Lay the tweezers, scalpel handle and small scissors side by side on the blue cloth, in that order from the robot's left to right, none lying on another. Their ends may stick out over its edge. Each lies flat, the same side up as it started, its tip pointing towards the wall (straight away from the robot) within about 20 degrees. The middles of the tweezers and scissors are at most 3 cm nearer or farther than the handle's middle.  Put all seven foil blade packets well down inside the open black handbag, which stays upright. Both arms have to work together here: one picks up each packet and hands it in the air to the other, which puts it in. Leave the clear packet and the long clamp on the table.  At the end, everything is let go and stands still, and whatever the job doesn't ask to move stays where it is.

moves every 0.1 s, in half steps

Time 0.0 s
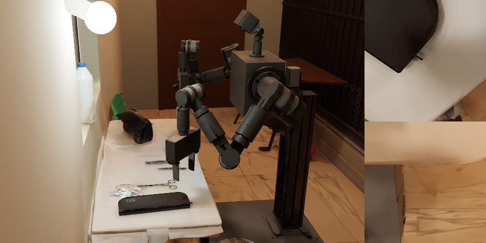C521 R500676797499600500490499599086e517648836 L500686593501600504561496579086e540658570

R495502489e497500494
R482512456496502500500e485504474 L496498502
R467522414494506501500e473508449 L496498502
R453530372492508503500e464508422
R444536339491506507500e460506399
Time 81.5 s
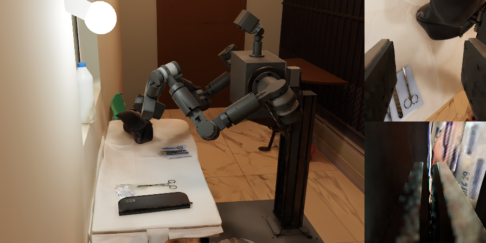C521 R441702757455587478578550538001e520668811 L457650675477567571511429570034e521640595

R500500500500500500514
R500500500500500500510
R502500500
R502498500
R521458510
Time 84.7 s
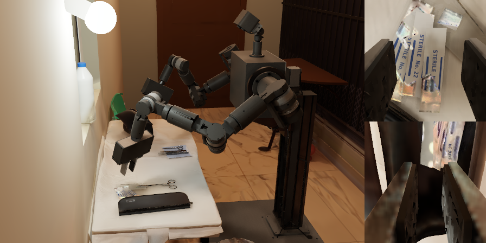C521 R451681761455586478578550538011e516663813 L444690607473593525566499575034e527637572

hold
hold
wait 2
R494494463498494504500e494496483
R482474367491474511500e478486443
R483446259482452520500e467470396
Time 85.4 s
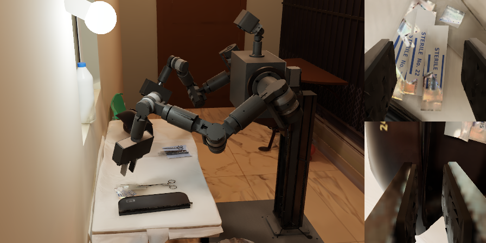C521 R449678743454583468570556545011e514661805 L444690606473593525566499575034e527637572

R504418193477440528500e468456366
R535404186479440532500e478446359
R556410234483448530500e493448379
R550440332490466521500e500464424
R523476436495488508500e501484470
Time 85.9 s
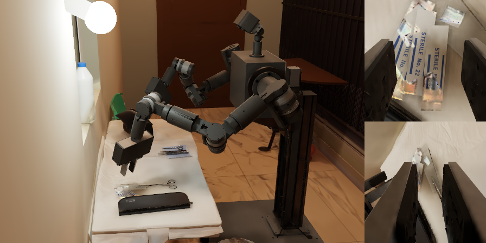C521 R458659680458566437532575557011e510651778 L444690606473593525566499575034e528637572

R505494488
hold
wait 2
L515546488496506498500e511522491
L548630467491514491500e532560479
L562648462491514489500e539566478
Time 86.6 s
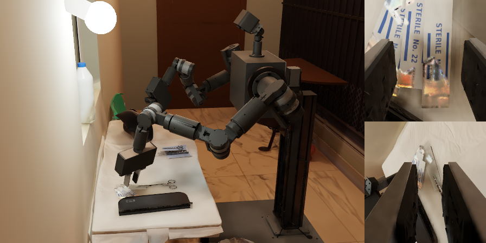C521 R458659680458565437532576557011e510651777 L449706603478595523571500570034e530642570

L536578482497506494500e524536486
L508518497
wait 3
L500502500
L500504500
hold
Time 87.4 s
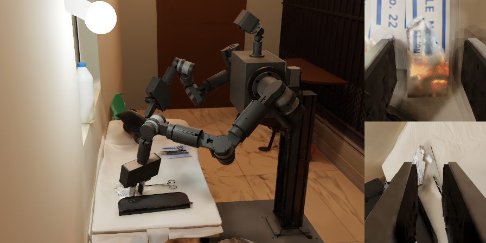C521 R458659680458565437532576557011e510651777 L452712601480595522572499569034e533646569

L500502500
L500504500
L500506500
L500506500
L500506500
L500506500
L500504500
